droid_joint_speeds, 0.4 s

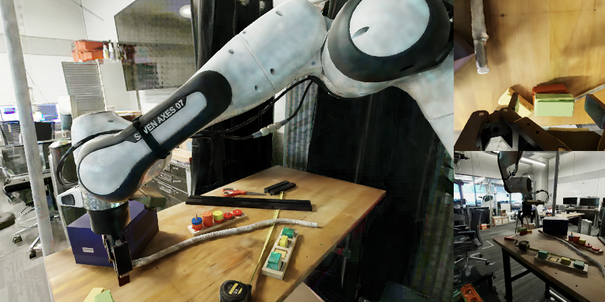R joints 11 32 23 -95 -13 124 -46, 589 342 96, 1 0 -100, -99 10 0, 78. Camera 93 461 471, 71 -65 -25, -68 -73 -5

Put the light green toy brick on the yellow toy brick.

[0.08, 0.06, 0.00, 0.05, -0.03, 0.01, 0.07, 0.03]
